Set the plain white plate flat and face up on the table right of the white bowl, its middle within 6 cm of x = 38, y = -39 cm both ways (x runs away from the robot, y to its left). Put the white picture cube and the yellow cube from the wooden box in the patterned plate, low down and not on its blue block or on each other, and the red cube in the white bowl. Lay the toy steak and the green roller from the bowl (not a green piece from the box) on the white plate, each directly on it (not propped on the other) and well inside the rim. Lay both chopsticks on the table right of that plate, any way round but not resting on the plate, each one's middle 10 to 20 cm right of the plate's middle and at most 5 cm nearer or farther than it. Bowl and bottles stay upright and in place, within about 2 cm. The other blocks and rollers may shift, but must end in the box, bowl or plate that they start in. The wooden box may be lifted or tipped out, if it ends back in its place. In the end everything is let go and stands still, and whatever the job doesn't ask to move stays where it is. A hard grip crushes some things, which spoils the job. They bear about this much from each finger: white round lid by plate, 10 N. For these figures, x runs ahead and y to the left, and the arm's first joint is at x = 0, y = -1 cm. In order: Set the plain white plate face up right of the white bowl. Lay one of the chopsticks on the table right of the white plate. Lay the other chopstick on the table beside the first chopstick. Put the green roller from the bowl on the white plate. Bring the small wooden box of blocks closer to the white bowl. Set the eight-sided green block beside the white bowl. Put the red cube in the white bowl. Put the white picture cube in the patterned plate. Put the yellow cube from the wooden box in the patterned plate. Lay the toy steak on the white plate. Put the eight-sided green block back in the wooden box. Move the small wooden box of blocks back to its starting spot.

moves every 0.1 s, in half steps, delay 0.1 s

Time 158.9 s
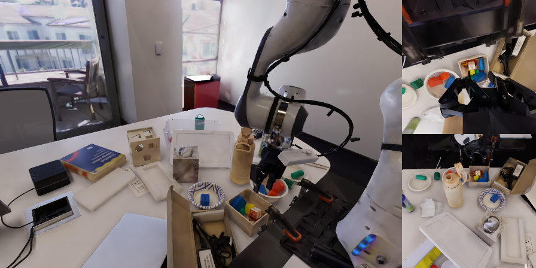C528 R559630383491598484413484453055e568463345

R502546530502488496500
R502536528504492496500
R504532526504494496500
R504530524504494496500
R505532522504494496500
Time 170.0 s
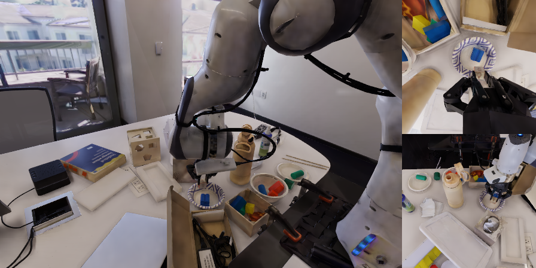C528 R508643410497599514404501473030e538491338

hold
hold
hold
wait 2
R496506502500508500490
R494510506500518500490
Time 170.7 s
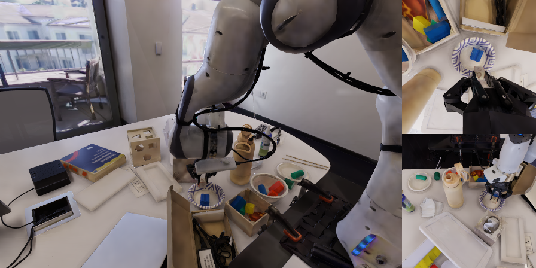C528 R508642410496599514404500473030e538491338

R494516506500532500490
R496520506500542500490
R498532506500540498490
R498544506500534498490
R495554508502520496490
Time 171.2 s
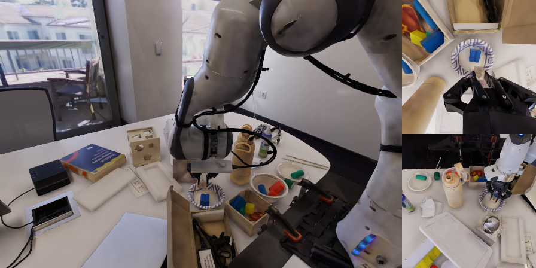C528 R509644409498599513400499494030e537493337

R493558512502512498490
R491558511502506498490
R489552509
R487548509
R485544509
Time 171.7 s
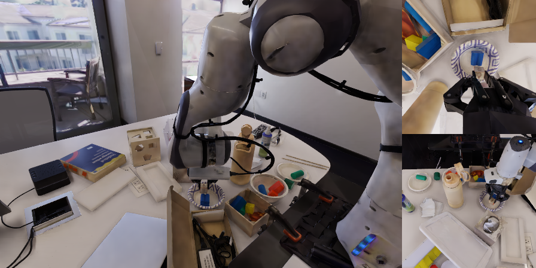C528 R510650409501599514400502497030e534498336

R485542511500506504490
R485538511500504504490e489534521
R487532511
R489526513
R489522513
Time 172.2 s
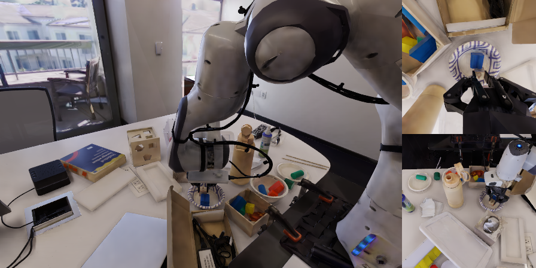C528 R509653409501599513400501499030e533501337

R489520511
R492520506
R498518502
R502514502
R502508502
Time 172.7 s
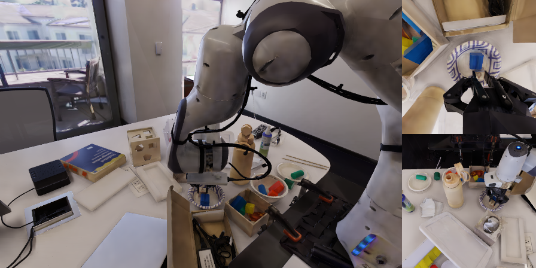C528 R509655409500599514400500500030e533502338

R498504504
R498504504
R498504504
R498504504
R498504504
R498504502
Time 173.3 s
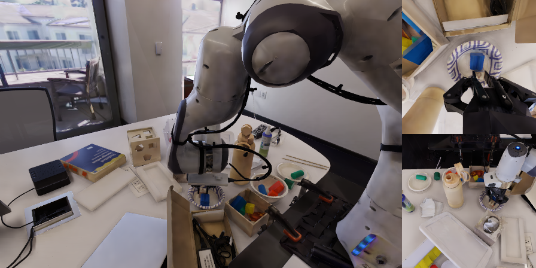C528 R509655410500599514400500500030e532502339

hold
hold
hold
hold
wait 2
R500498500500502500514
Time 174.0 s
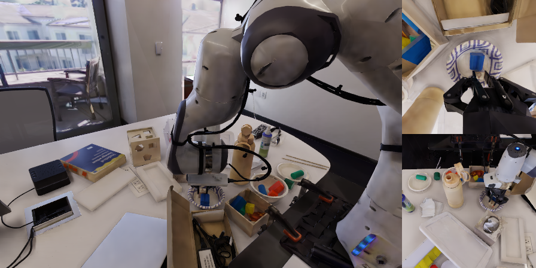C528 R509656410500599514400500499030e532503339

R500498500500502500507
R500498500500502500507
hold
hold
hold
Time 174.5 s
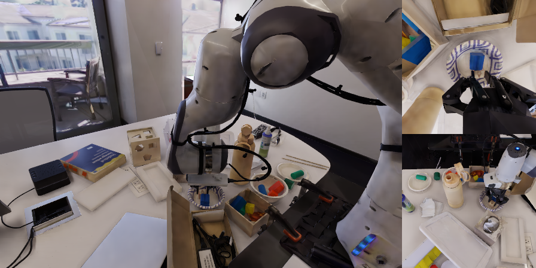C528 R509656410500599514400500500036e532503339

hold
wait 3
R504476498
R508454495
R513432491
R521416481496502498500
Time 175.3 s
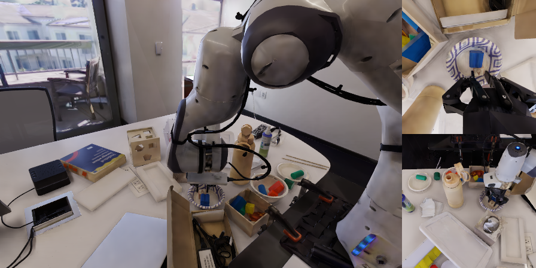C528 R509651412499599516400499501036e534500337

R550426469488512497500
R580442459482522497500
R590462458482524497500
R599470456482526497518
R599474452480528497518
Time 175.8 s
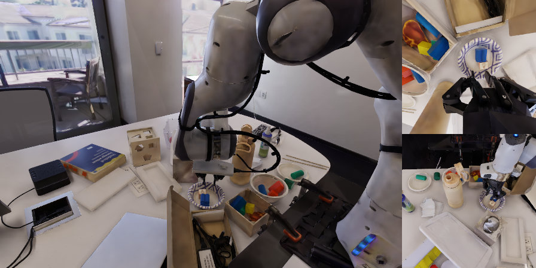C528 R519644410502599512401501513039e537492336

R597474450480528499515e544436527
R599474450478530501506e548434533
R599474450478532503500
R593474448478532505500
R587476446478530505500
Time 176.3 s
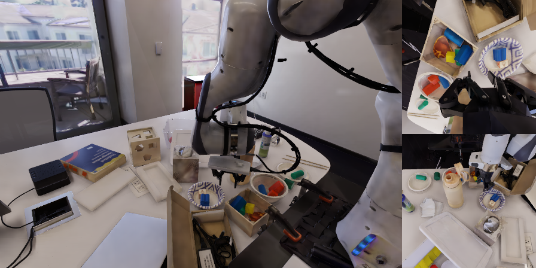C528 R539642405505600502406504533055e542485340

R579478447480528505500
R567480452482524505500
R555482456484520505500
R542484463486516505500
R534486466488512505500
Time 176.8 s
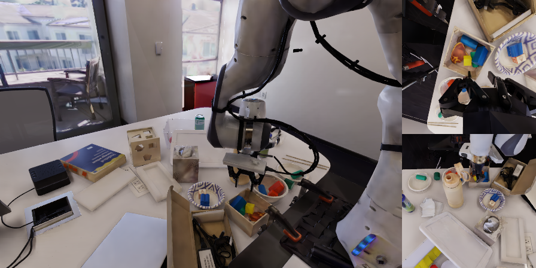C528 R550641400505600495411507545055e546481343

R528486470490510505500
R524488470490510505500
R520488473490508505500
R520488475490508505500
R521488477492508505500
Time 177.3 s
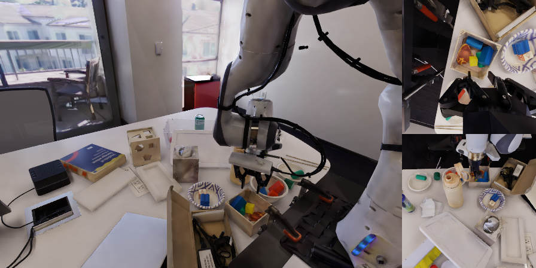C528 R554640398504600492413508549055e548479345

R519488477492508505500
R513488477492506505500e527476516
R507488480492504506500e525478514
R503490480494502506500
R501490480494500504500
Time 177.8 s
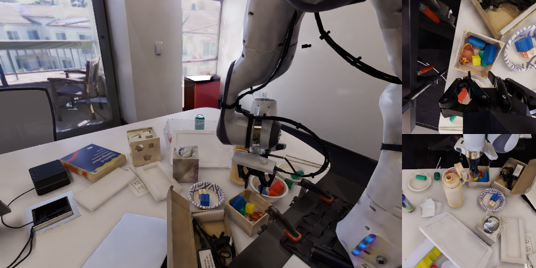C528 R557640398504600491415508553055e549478346

R499492478494500504500
R499492478494498504500
R501492480494498504500
R501494488
R502496494
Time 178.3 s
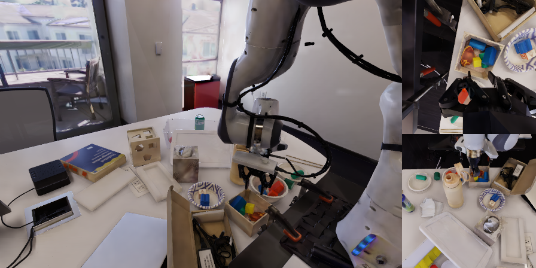C528 R557639395502599489415507553055e550477346

hold
hold
hold
hold
hold
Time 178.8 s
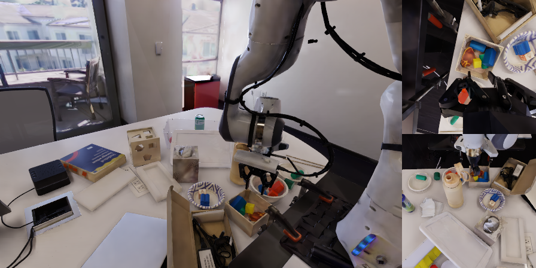C528 R557639395501599489415507552055e551476347

hold
R502502502
R502502502
R502502504
R502502504
R500490502500510498500
R500478502502520496500
R498460500502534496500
R494444494502544496500
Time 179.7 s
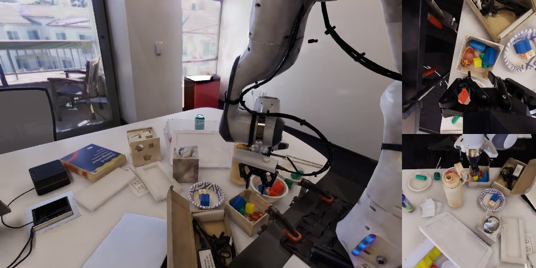C528 R557638396503599489418508557055e553474345

R489434487502550496500
R487432481502554498500
R488440477500556498492
R490448475500556498492
R490458475500556498495
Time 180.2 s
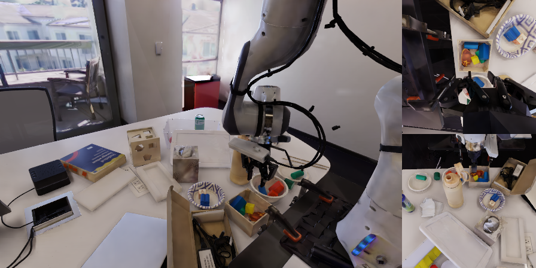C528 R556628396503599490440510579046e557469339

R490466477502556498500
R490476477502556498500
R491484479504556498500
R491492479504556498500
R491498481504556498500e503496484
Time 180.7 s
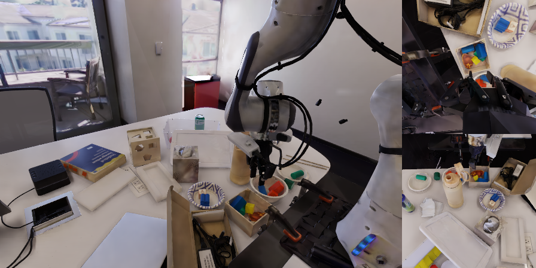C528 R556625393503600491473510596047e560466335

R489508485504556498500
R489518489506556498500
R490534493504556498500
R492546499504556496500
R493554512502550494500
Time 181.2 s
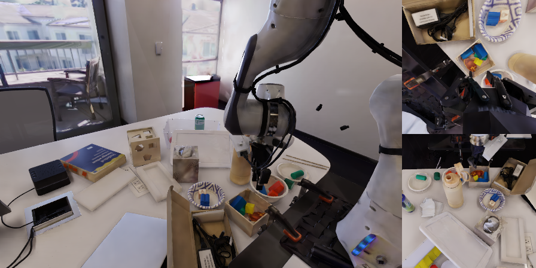C528 R555628389501600491502509600047e558468334

R489554521502544494500
R488552525500536496500
R485546523500530496500
R487536519500522498500
R485530517500520498500
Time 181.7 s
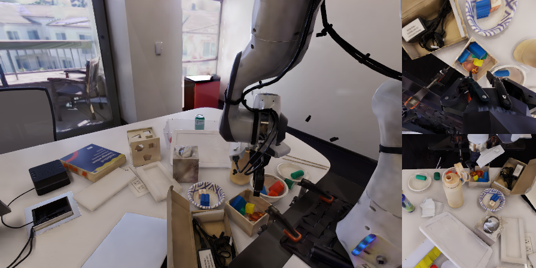C528 R556635391503599489522510597047e550475335

R485526513500518500500
R485526513500518500500
R485526513500518500500
R485526513500518500500
R485522513502514500500
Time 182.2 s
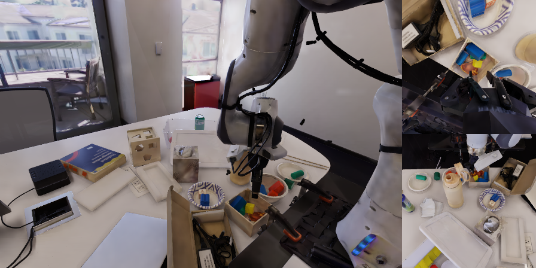C528 R556639392503599488529511595047e547478337

R487516511502510502500
R487512509502508502500e493510508
R486510507502508502500
R484508507502508502500
R487506509502506502500
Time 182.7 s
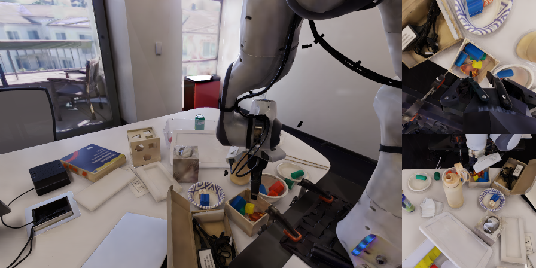C528 R555640392503599488532511594047e546480338

R489504509
R494504506
R498504504
hold
hold
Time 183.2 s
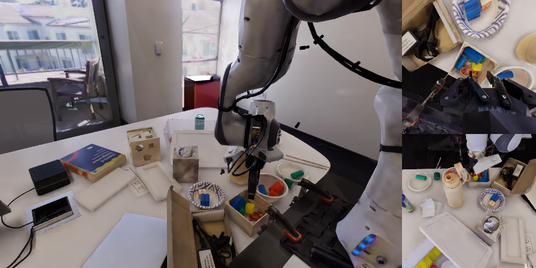C528 R554641393502599488533511594047e545481338

hold
hold
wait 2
R496518502
R494538504
R496554504
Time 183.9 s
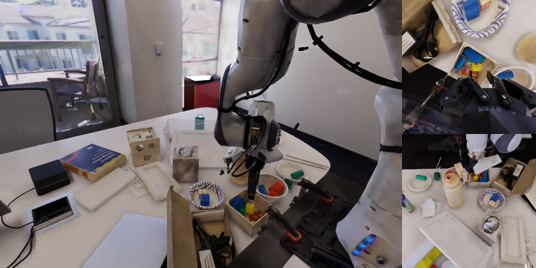C528 R553643393501599488535511593047e543483339

R502562504
R506554506
R506548506
R504538506
R502532504
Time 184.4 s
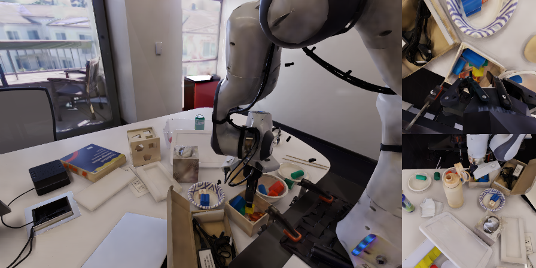C528 R553651392502599488536510593047e539490341

R500526504
R500522504
R500520506
R502516506
R502512506
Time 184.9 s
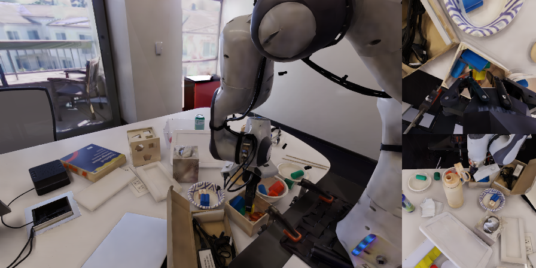C528 R553656392502599488536510593047e537494342

R502506506
R500502506e503500512
R500500506
R504500502
R508498495
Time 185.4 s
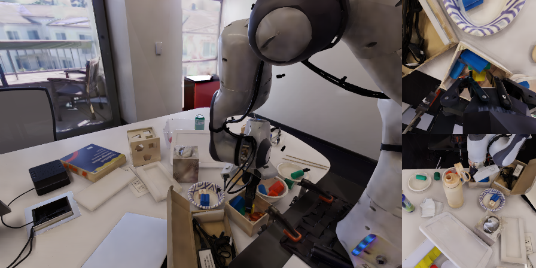C528 R554657392502599489534510593047e536495343

R506498496
R508498495
R508498495
R508498495
R508498495
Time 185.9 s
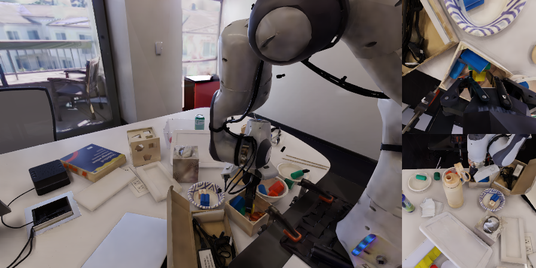C528 R553657392502599489534510594047e537495343

R508498495
R508498495
R508498495
R508498495
R508498495
R508498495
R508498495
R508498495
R508498495500500500460
R508498495500500500460
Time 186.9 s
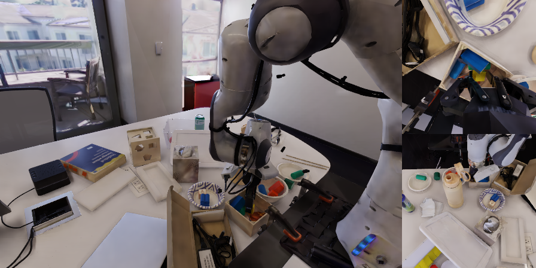C528 R553657392502599489533510594044e537495343

R508498495500500500460
R506496496500500500466
R502496496500500500471
R500496494500500500471
R500496494500500500471
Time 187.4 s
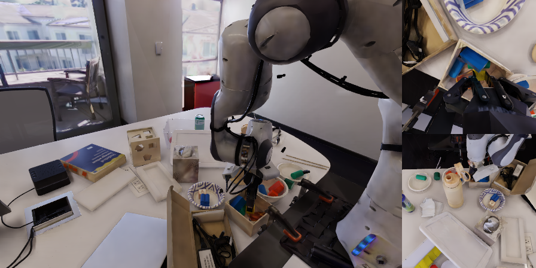C528 R555657392502599489534510594030e537495344

R500496494
R498496496
R498496496
R498496498
R498498498
R496498500
R496498500
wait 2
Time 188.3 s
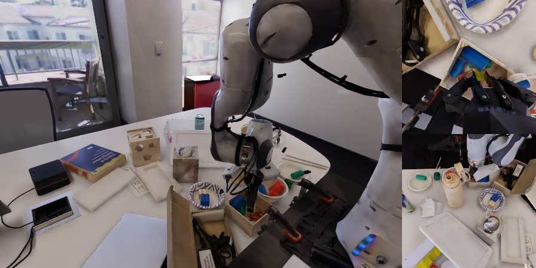C528 R554657391502599489533510594029e537494343

hold
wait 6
R506486502
R510474499
R510458497
R508446494
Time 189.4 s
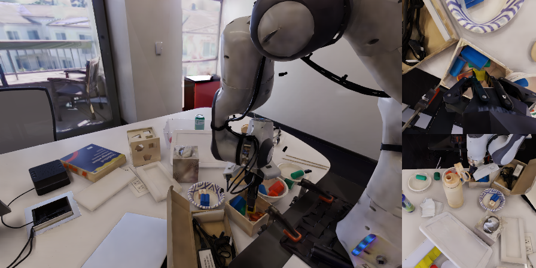C528 R555655392502599490534509594029e538492342

R503432492
R501422492
R482408495500490500490
R462400496502480502490
R432400504506468504490e576410467
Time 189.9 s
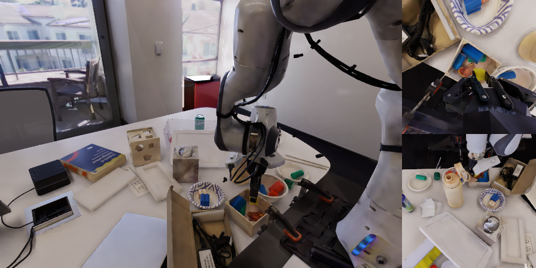C528 R554642393503600491529508595029e545481339

R412404510508458505490e574420467
R407426518506456506490
R409448526506456506490
R432470526504464504490
R432494538506462502490
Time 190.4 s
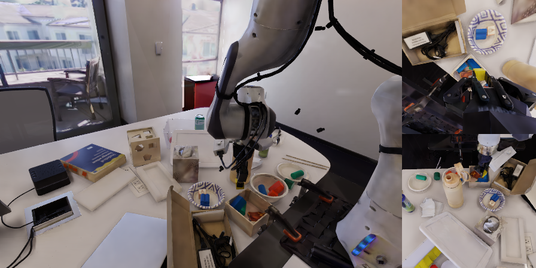C528 R538628395500600496503504600029e553471334

R427512547506458502490
R437520544506462502490
R441546548504464502490
R453564549502466502490
R457572549502470502490
